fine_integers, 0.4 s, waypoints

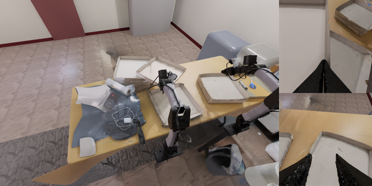R 414 -389 262, 73 9 -68, 10 -99 -3, 51. L 421 134 240, 38 -65 -65, -85 -53 4, 3. Camera -122 567 950, 60 -18 -78, -30 -95 0
41369,-38915,26230,-28134,-1323,-12365,5110,42071,13371,24040,22158,-11994,9834,289

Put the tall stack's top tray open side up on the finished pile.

44642,-33673,28898,-28373,-1243,-12507,5204,36865,10287,26227,20166,-13711,9791,0
